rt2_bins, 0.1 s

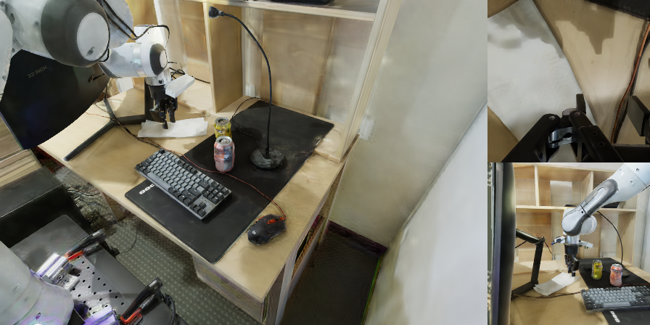R 626 278 92, 0 -2 -100, -97 -25 0, 48. Camera 99 -469 627, 61 45 -65, 59 -81 -1

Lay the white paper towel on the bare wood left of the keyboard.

0 130 130 124 128 128 141 116
